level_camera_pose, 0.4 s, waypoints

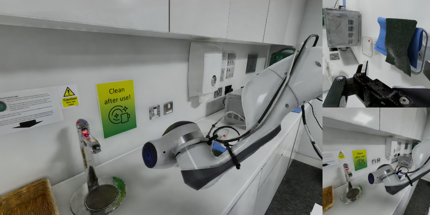R 171 398 607, 61 41 68, -22 91 -35, 87. Camera 552, 0 31 95, 100 1 0
R543599402561541568478591465087

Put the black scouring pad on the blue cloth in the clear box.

done
